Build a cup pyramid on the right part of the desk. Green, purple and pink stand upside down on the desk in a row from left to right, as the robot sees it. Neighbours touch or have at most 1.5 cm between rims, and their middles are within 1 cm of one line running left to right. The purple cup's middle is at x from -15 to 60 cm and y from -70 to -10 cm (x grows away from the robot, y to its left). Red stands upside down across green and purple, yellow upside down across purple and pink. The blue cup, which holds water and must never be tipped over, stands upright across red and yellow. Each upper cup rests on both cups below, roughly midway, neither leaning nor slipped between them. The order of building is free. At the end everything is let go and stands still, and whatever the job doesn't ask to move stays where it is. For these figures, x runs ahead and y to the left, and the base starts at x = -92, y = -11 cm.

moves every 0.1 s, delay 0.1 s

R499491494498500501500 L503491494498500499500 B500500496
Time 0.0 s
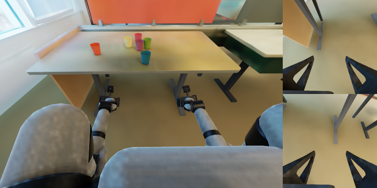C545 R585651386511564576598480503089e576599267 L445649385486563576598520501089e457599267

R495480489497501503500 L505481488496500497500
R493465480495502505500 L509466480495500495500
R492458472493502506500 L509459473493500493500
R492454469492502507500 L509455469492500493500
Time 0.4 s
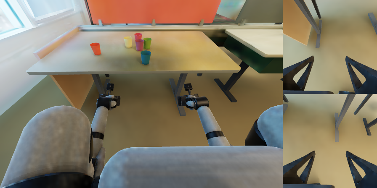C545 R584644381509568572599484503089e577600264 L448642381489568573599516500089e456600264

R492455469492502507500 L510455470491500493500e502503496
R492454472492502506500 L511456473491500493500e504500504
R491453476493502507500 L511455477492500492500
R491452486495501506500 L509452487495500494500
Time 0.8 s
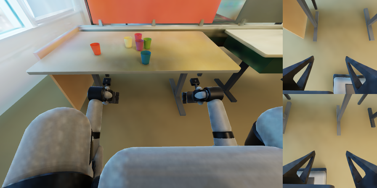C545 R582625366504579561600495501089e578600262 L452624366496580560600506499089e455600263

R494449496501499505500 L505449495501502495500
R498466497498500502500 L498466497498500499500e489474505
R504465499500500498500 L492466498500500501500
R496473499497500499500 L499475499498499501500
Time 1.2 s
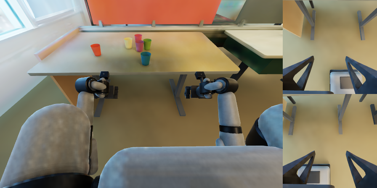C546 R577618364500580560600501500089e578602266 L450617363502581559600499499089e450601265

R497464500501498500500 L498465500500500501500
R496471499498500500500 L498473499498499501500
R497464500500499500500 L499465500
R497472500498500500500 L497473500
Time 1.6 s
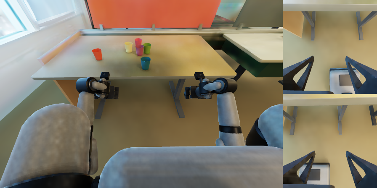C547 R577621364499581559600500501089e578604266 L451620363502581558600499499089e450603265

R497465500500499500500 L498464500
R498472500499501499500 L498473500
R497463500 L498464500
R497454501503498500500 L497456501503500500500
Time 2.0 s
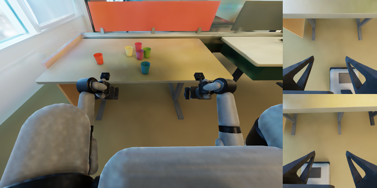C547 R581625365500581559600500501089e583607267 L455623363501582558600499499089e455606265

R496464500499499500500 L498465500500499501500
R500463500501499499500 L499463500501500500500
R500472499497501499500 L500474499498499500500
R498464500501499500500 L497466500500499501500
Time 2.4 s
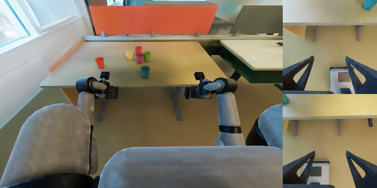C546 R579619365499580560600500501089e581602267 L453617363502581559600499499089e453601265

R497472499498501500500 L498474499498499501500
R497464500501499500500 L498465499
R497471500498500500500 L498473499
R497465500500499500500 L498464500
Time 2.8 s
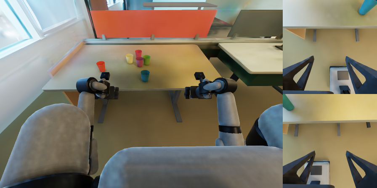C546 R578616369500580559600500500089e579600270 L452616367502581558600499498089e451599269

R497473500498500500500 L497473500
R496463500 L497465500
R498455501503498500500 L497456501503500500500
R497463499499500500500 L498465500500499501500
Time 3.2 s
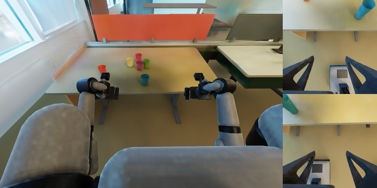C546 R579620365499581558600500501089e580601266 L453618363502582557600498499089e452601265

R498471499 L499470499
R498472499497501499500 L500474499
R496477503502498500500 L498480503502501501500
R496486507505495500500 L497489506506504500500
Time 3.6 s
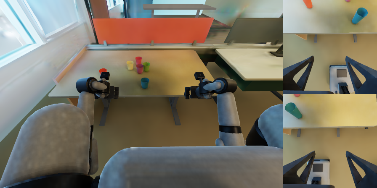C546 R576621363500581559600500500089e577604264 L450620362502581558600499498089e449603264

R497494509508493500500 L497496508508506500500
R498498507508492500500 L497501505507506500500e485496486
R497500505507492501500e512497487 L501499506507507500500e490497488
R496498505507493501500e508498489 L500498506508506500500
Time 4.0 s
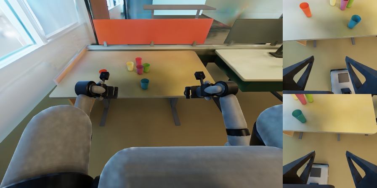C545 R577617371493574567600500510089e587598264 L450616368507574566600498492089e444597261

R496498506507494500500 L498498506508505501500
R496498506507493500500 L498498506507505501500
R497498504504495500500 L499498504504504501500
R498500500 L498499501
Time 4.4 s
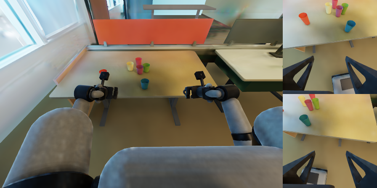C545 R576616374487567574598500518089e591597261 L451615371512567573599499485089e440596258

R497499499 L498500500
R497499499
R497499500 L498500500
R497499500 L498500500
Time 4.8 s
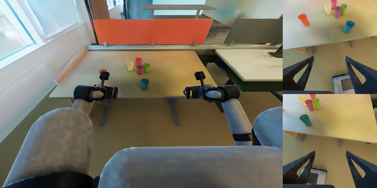C545 R576616374487566574598499518089e591597260 L451615371513567573599499484089e439596257

R498498500
R499498500
R499498500
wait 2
B505501500
B510502500
B515503500
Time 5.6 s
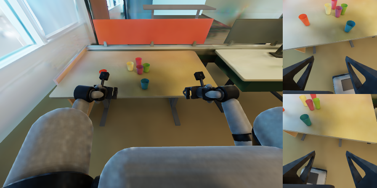C545 R576616373486567573598500519089e591597260 L450616371512567573599500484089e439596257

B518503500
B519504500
B519504500
L500498500 B518505500
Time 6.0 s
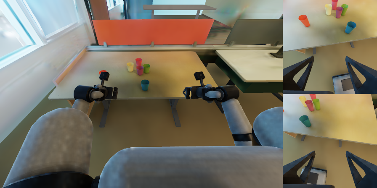C546 R577619371487567574598500518089e591599258 L452619370513567573598500483089e439599257

B518505500
B518505500
B519505500
B519504500
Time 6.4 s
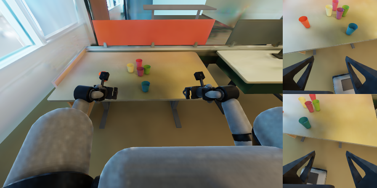C545 R576617372489567574599500516089e588597258 L451616373515567573598500480089e436596260

B519504500
B519505500
B519505500
B519505500
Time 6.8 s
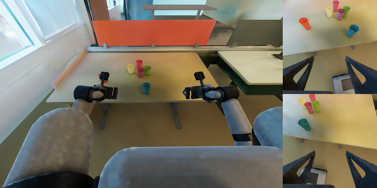C546 R578618373487567574598500518089e592598260 L452617372513567573598500482089e440598259

B519505500
B519505500
B518505500
B518505500
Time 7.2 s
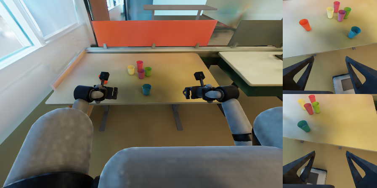C545 R577618372487567574598500518089e591598259 L451617371513567573598500482089e438598258

B518504500
B519504500
B519504500
B519505500
